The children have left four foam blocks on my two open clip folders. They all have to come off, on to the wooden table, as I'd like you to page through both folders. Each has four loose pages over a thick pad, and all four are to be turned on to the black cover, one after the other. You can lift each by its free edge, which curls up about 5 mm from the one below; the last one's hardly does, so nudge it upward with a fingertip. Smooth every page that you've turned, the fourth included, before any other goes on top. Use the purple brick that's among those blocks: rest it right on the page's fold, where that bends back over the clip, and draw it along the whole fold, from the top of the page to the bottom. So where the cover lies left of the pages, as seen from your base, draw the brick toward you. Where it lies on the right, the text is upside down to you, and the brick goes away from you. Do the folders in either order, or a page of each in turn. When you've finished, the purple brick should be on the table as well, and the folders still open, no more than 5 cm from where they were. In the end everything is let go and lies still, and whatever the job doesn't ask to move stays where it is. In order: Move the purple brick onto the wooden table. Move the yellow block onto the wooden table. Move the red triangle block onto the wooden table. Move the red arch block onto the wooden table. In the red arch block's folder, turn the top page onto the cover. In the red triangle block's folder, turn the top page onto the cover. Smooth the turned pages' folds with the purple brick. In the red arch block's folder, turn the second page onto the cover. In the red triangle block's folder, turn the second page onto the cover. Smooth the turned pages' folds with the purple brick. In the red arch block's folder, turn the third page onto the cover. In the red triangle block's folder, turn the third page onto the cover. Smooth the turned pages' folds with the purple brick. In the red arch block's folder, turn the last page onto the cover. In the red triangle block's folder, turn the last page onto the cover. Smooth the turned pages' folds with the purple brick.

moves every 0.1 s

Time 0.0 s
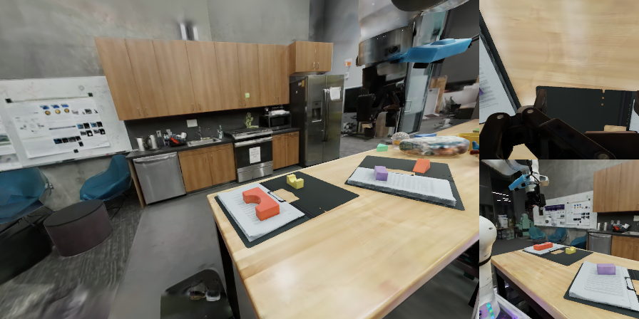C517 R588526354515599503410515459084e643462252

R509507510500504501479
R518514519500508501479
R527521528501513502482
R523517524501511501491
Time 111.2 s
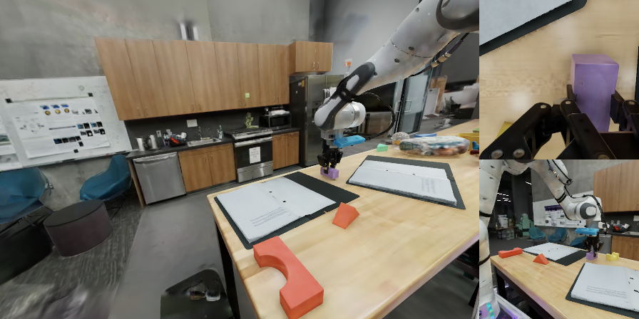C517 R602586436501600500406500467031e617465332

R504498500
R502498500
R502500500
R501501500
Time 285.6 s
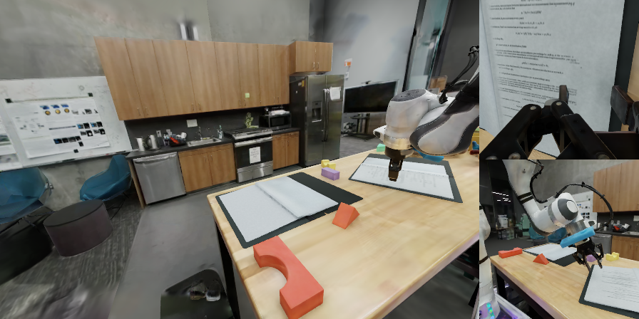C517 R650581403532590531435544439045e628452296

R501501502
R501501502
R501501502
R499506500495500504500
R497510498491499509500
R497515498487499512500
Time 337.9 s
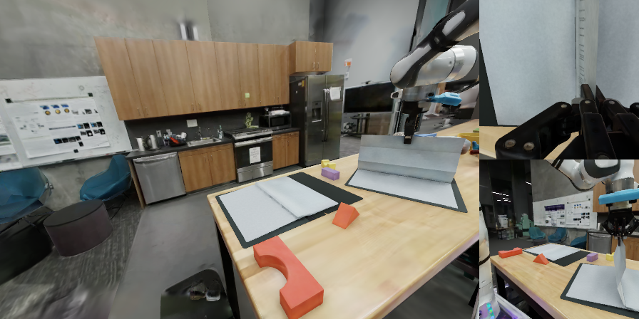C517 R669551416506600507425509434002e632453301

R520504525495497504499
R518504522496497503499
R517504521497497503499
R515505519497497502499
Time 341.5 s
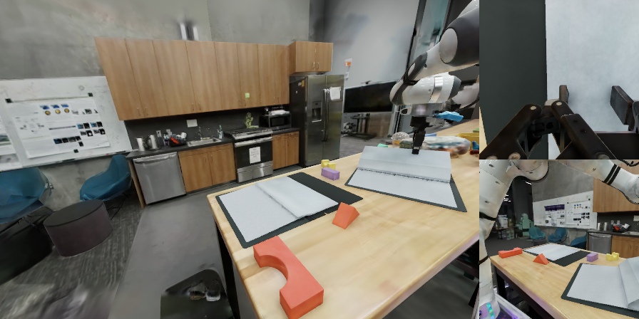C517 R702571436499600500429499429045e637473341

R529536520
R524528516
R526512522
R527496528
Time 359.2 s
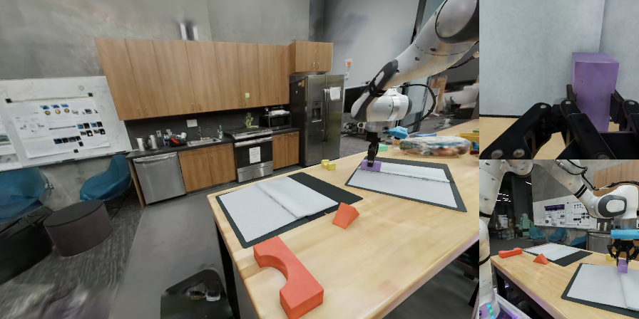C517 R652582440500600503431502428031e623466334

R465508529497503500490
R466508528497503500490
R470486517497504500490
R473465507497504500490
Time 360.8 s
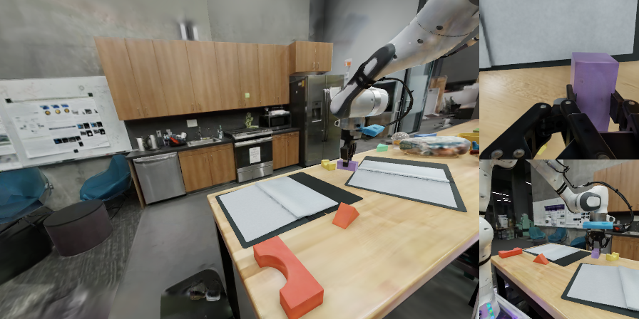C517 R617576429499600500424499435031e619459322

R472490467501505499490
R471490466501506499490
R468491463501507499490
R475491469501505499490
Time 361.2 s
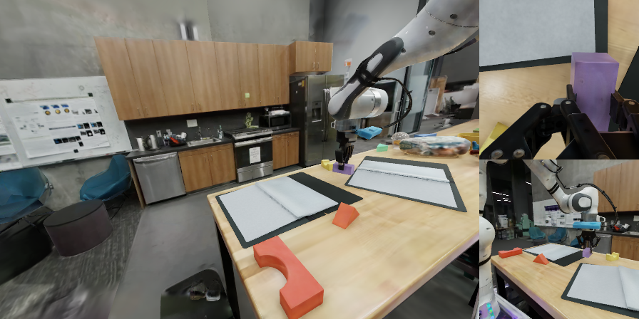C517 R608576421498600499421498438031e619457316

R474491468501505499490
R473491467501506498490
R469491464501506498490
R476491470501505498490
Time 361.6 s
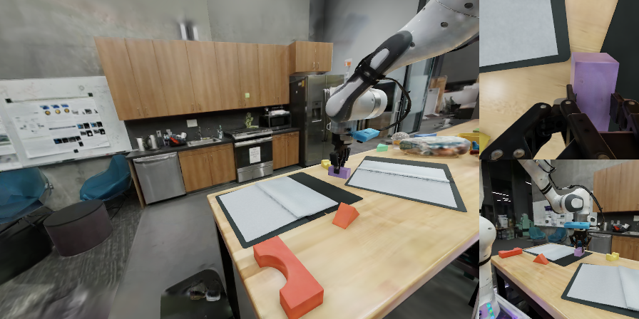C517 R599576413499600499419498441031e620455311

R475491469502505499490
R474491468502506499490
R470492465502506499490
R477492471501505499490
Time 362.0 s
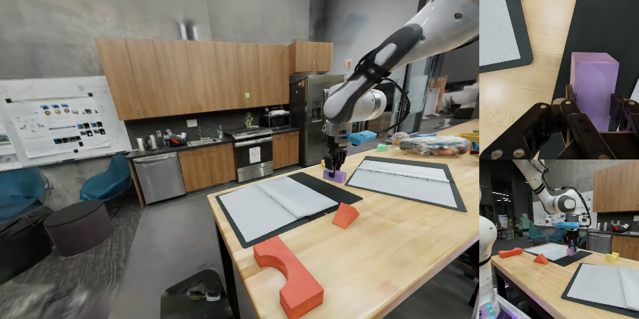C517 R589576406498600499418498443031e620454307

R476492470501505498490
R475492470502506498490
R471492467502506498490
R477492472502505499490
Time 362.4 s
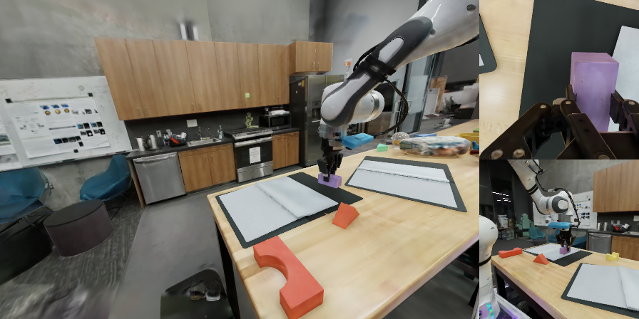C517 R580577398499600499416498446031e621453303

R476492471502505499490
R476492470502506499490
R471493467502507498490
R478492473502505498490
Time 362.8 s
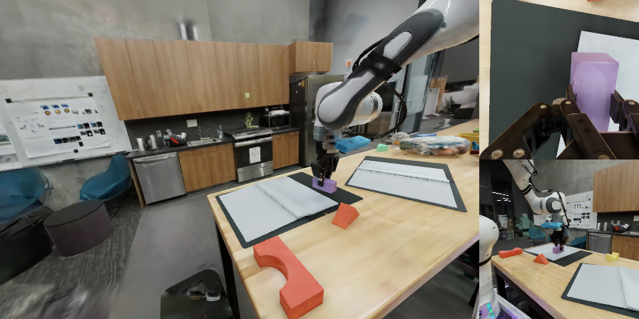C517 R571577390498600499414498449031e621452300

R477492472502505498490
R476493472502506499490
R472493468502507499490
R478493474502505499490
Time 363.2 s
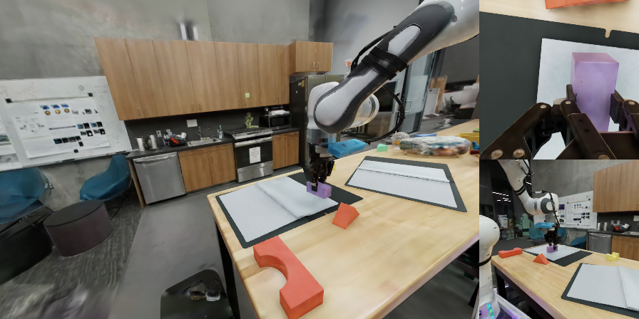C517 R563577383499600499412499452031e620452298

R476493472501505499490
R475493472501506499490
R471493468501507499490
R477493474501506499490
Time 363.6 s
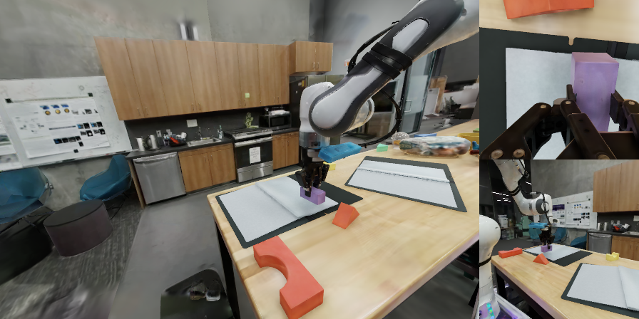C517 R554578375500600499411499454031e619452297

R475493472501506500490
R474494471501507500490
R472494469501507500490
R476494474501506500490
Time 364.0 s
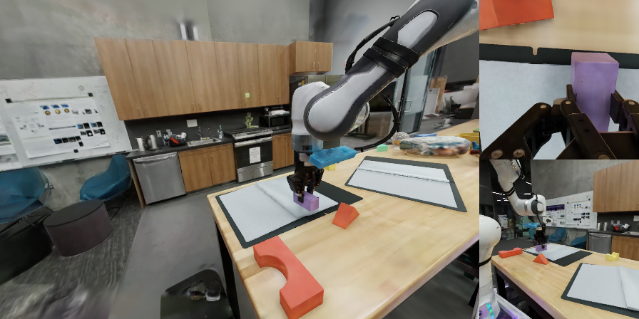C517 R545578368500600500410500457031e618452296

R480500478501505500490
R485504483501505500490
R488508485500505500490
R490508487500505499490
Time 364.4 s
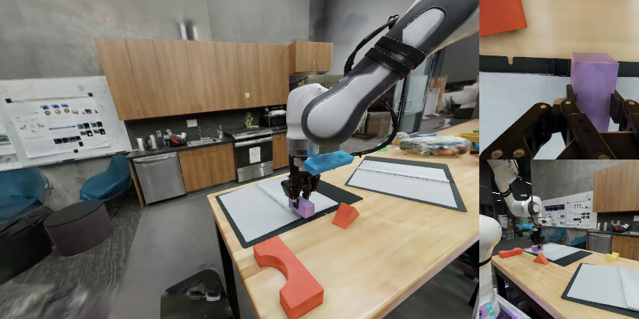C517 R540579363499600500409499459031e616452296

R492506490500504499490
R495505494500504499490
R497505496501503500490
R498506497501503500490
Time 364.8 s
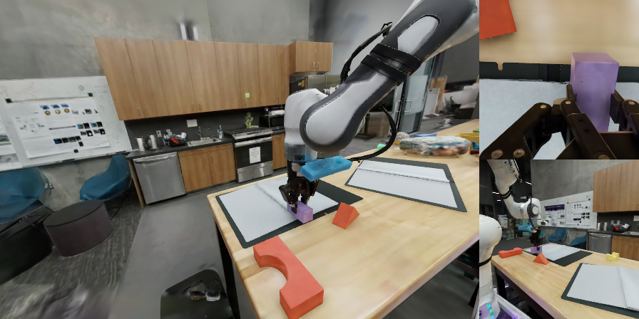C517 R539582362499600500408499460031e615452297

R499506497501503499490
R500507497500503499490
R500507497500503499490
R500507497500503499490
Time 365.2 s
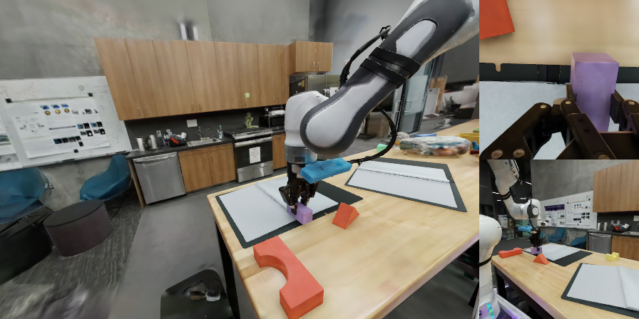C517 R539583362499600500408499460031e614453297

R500506497500503499490
R500506497
R500506497
R500506497
R500506497
R500506497
R500506497
R500505497
R500505497
R500505497
R500505497
R500505497
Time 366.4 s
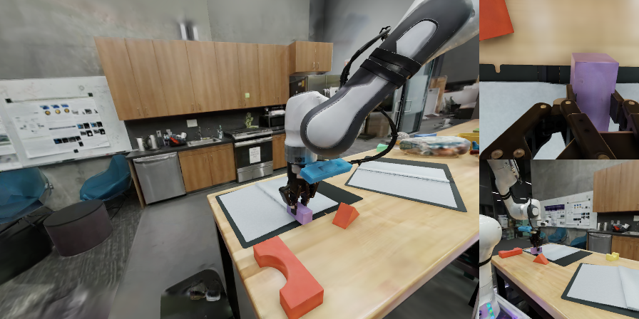C517 R539583362499600500408499461031e614453298

R500505497
R494505511
R489505525
R483505538
R480506549
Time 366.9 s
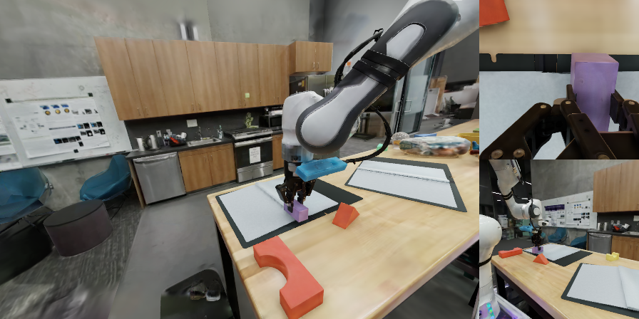C517 R536583366497600501407498463031e612453300

R480507554
R481507556500499497490
R482507557499498496490
R482507556499498496490
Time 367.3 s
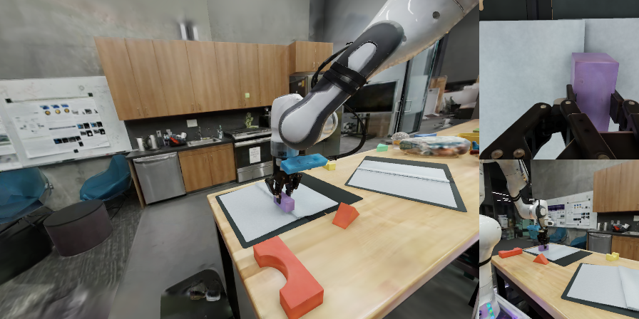C517 R530583379497600501407497464031e606456309

R482507557499498496490
R483507557499498496490
R483507556499498496490
R483507557499498496490
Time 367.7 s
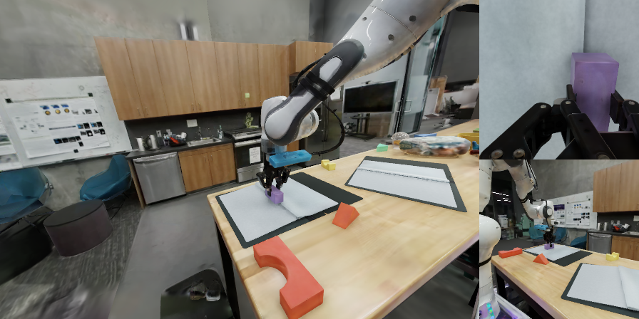C517 R524583393497600501407497464031e599461317

R483507557499498496490
R483507557500498496490
R483507557500497496490
R483506556500497496490
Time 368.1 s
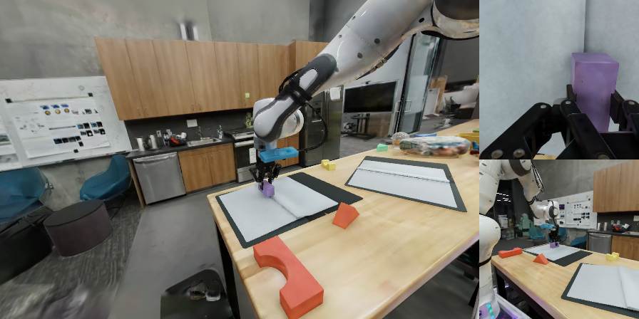C517 R519583406497600501407497464031e594467326

R483506556499498497490
R484506555499498497490
R485506551499498497490
R486506547499498497490
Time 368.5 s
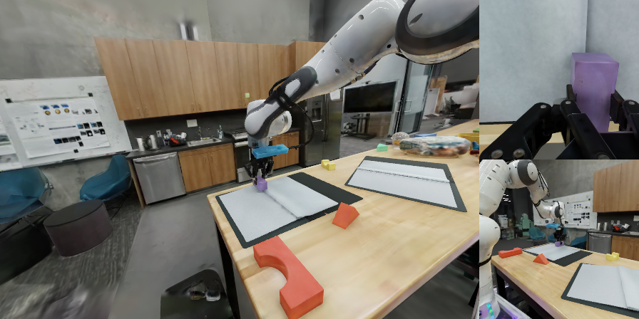C517 R514583419497600501407497464031e589475334

R487506543500498497490
R487506542500498497490
R497484532500498497490
R507462524500498497490
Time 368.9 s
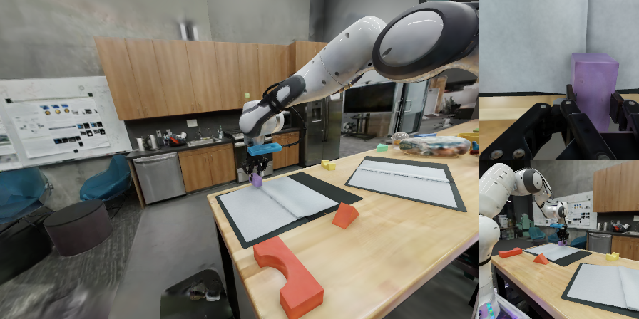C517 R510582428497600501407497464031e586482339

R525462516500499497490
R540464509499499497490
R551473504499499496490
R545480498499499496490
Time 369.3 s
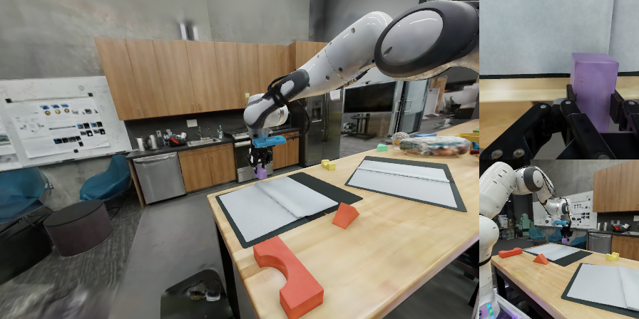C517 R518576434497600502406498465031e589481339

R548485493499499497490
R549487491499498497490
R553487492
R545487493
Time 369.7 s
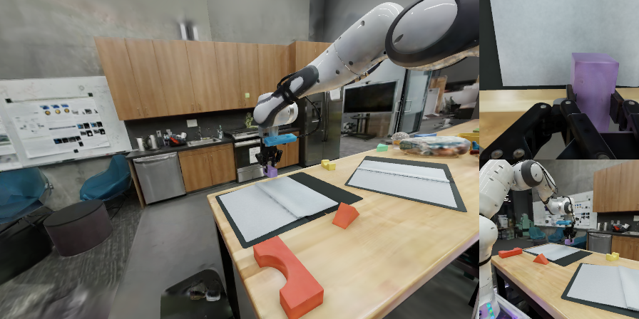C517 R531577435500600500406500465031e594477338

R546487493500499499490
R547487493
R551488493
R542488493
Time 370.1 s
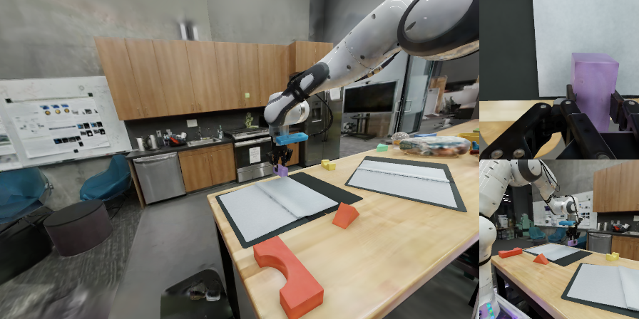C517 R543577436500600500406501465031e598473336

R544488492500500501490
R545488492
R549488493
R541487493
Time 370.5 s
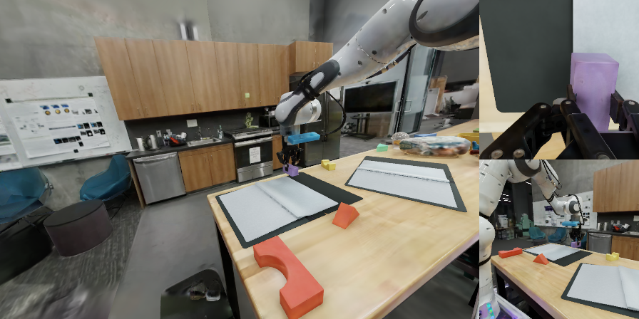C517 R556578436500600500406500466031e603470335

R542487493
R543487493
R547488494
R539488494501499500490
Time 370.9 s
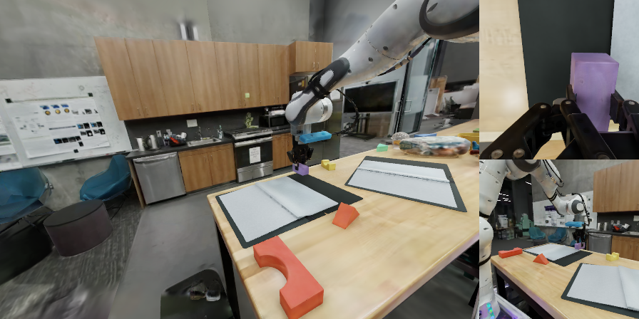C517 R568578437500600500406500466031e607467333

R541488494
R542488493
R546488494500500501490
R538488494
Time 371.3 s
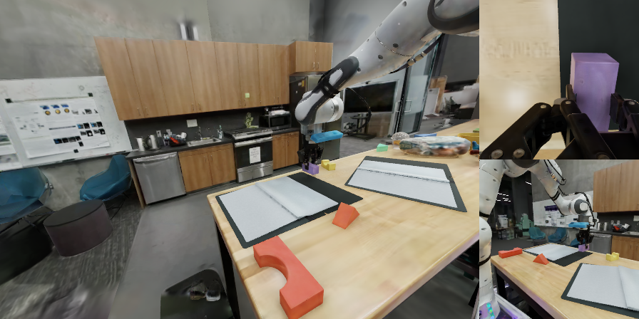C517 R580578437501600500406500467031e610466332

R540488495
R541489495
R545490495
R537490495
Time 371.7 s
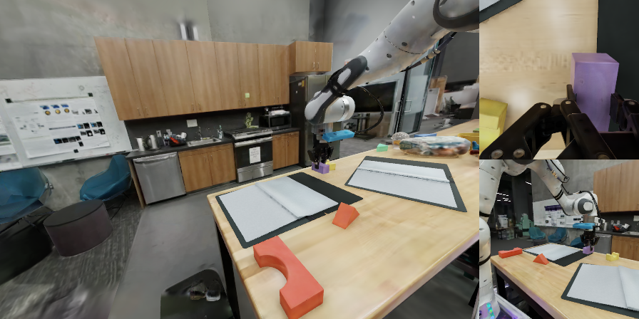C517 R593579438500600500405500468031e613465331

R530497494
R521503494
R516507494
R514507495
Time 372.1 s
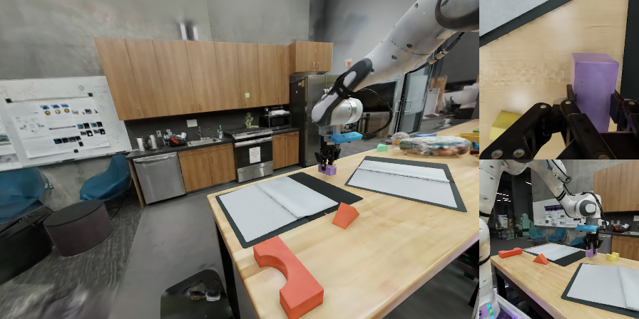C517 R600583437500600500405500468031e615465332

R512506497
R511504499
R508500499
R505499500
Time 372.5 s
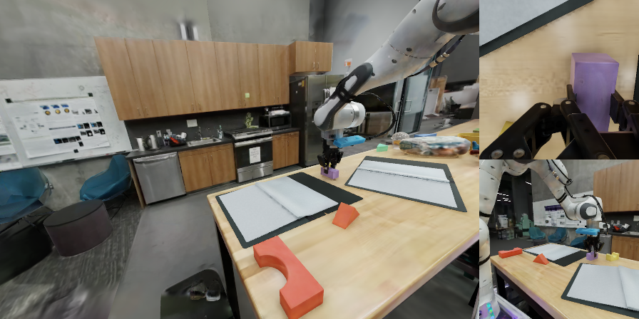C517 R602586437500600500405500467031e616465333

R503499500
R502500500
R502502499
R502501499
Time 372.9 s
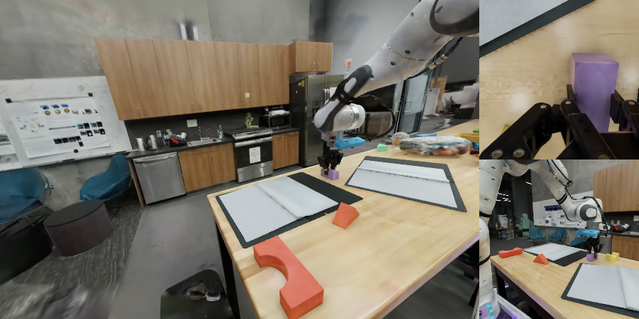C517 R602588437500600500405500467031e615466333

hold
R502499499
R502499499
R502499499
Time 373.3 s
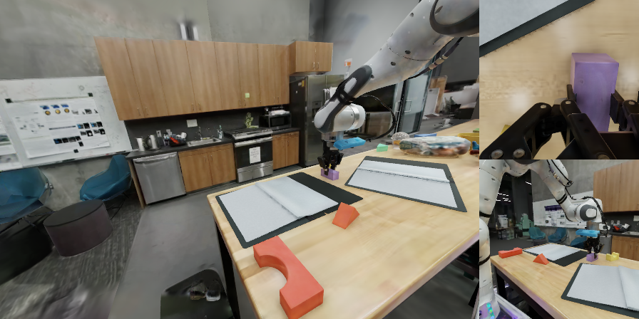C517 R602588437500600500406500467031e615466333

R502499499
R502499499
R501499499
R501499499
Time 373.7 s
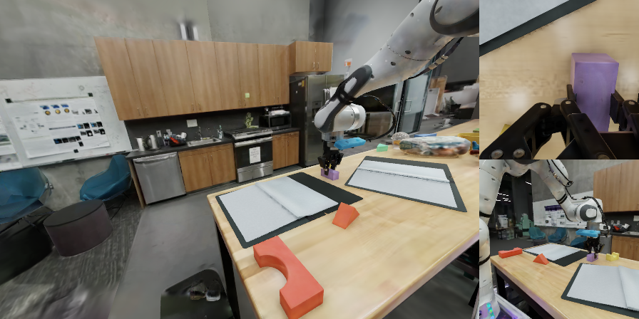C517 R603588437499600500406499466031e616466333

R501499499
R501499499
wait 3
R501498499500501499540
R501498499500501499540
R501480499500501499540
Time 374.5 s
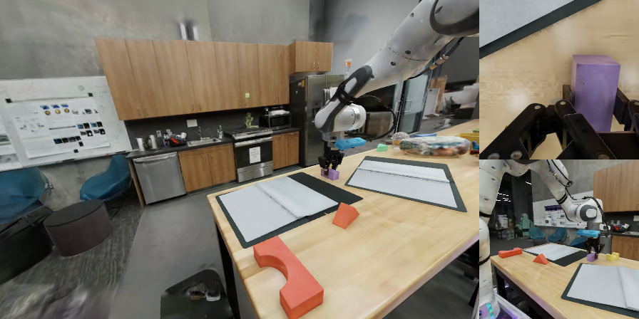C517 R603588437500600500406500467044e616465333

R499461500501501500540
R498443500501500500536
R497431498500500499527
R498426497499500499518
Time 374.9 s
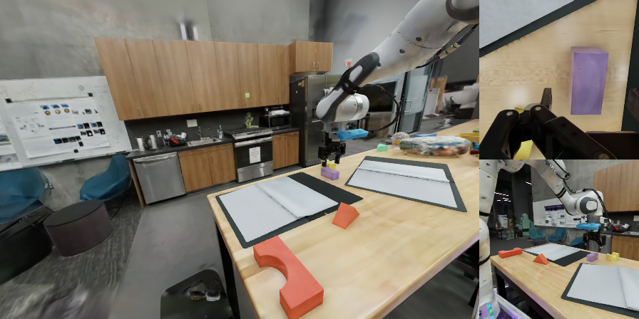C517 R603576437498600502406499467079e617462328

R498427498499500498510
R499449498
R499470499
R499487499498501498500
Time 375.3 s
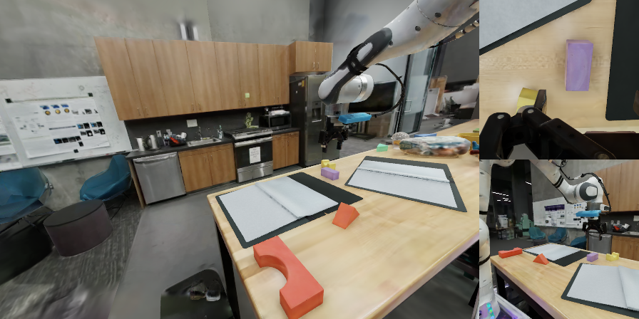C517 R603561436498600503406499466084e619459322

R499496500498501497500
R499497501498501497500
R499496501498501497500
R498496502498502498500
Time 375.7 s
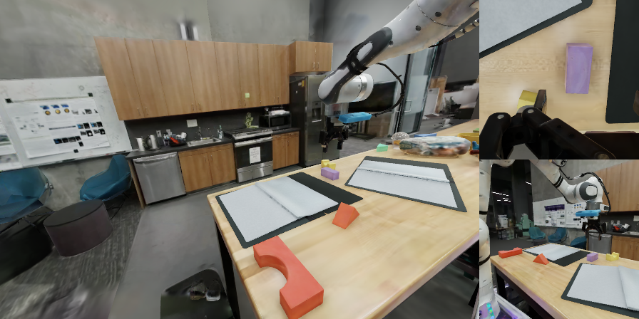C517 R603561436499600501406499466084e619459322

R498496504
R499498504
R500500503
hold
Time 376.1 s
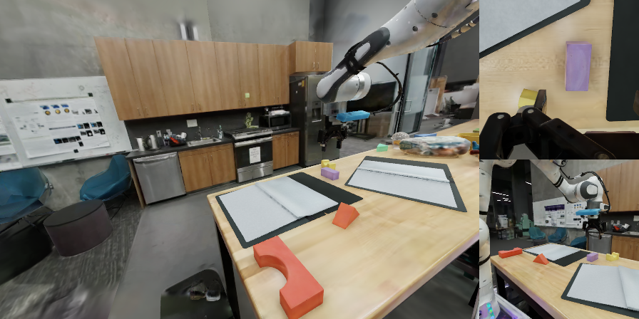C517 R603560437500600500406500467084e618460323

hold
hold
hold
hold
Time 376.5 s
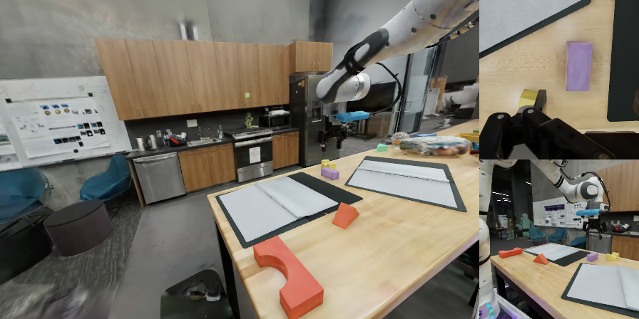C517 R603560437500600500405500467084e618460323

hold
hold
hold
hold
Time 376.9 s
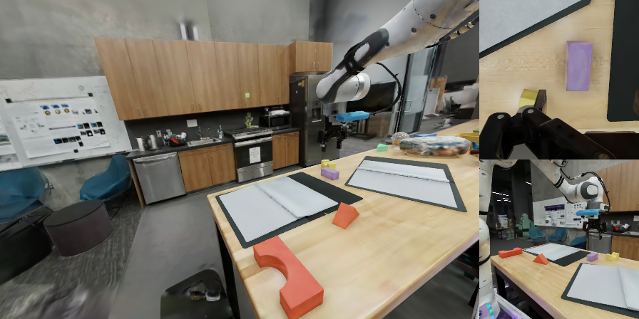C517 R603560437500600500405500467084e618460323

hold
hold
hold
hold
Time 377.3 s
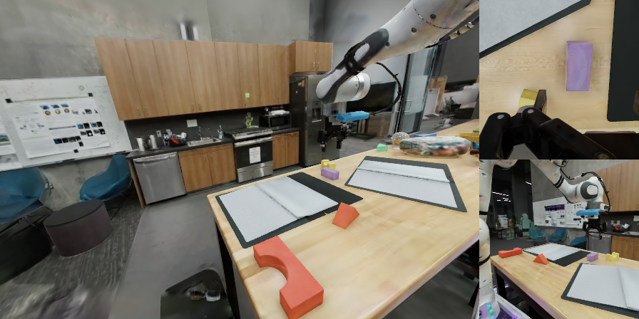C517 R603560437500600500405500467084e618460323

hold
hold
hold
hold
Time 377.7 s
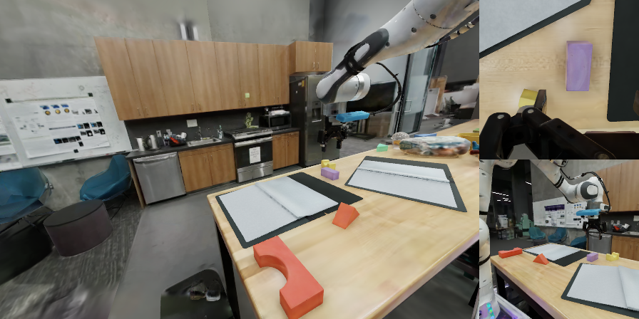C517 R603560437500600500405500467084e618460323

done
